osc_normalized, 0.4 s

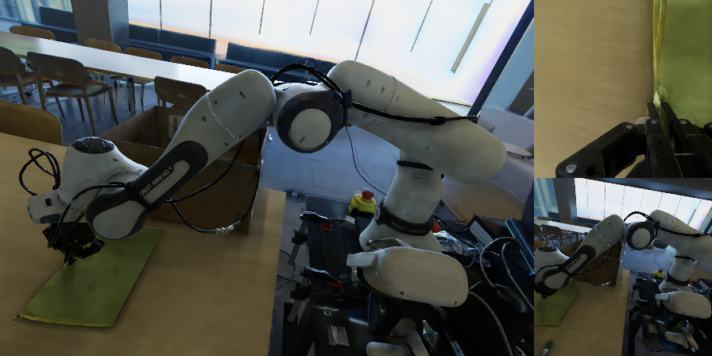R 802 188 25, 30 7 -95, -95 -9 -31, 9. Camera 336 584 603, 4 -86 -50, -98 -14 16

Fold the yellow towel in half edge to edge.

[-0.006, -0.002, 0.037, 0.001, 0.005, 0.001, -0.36]
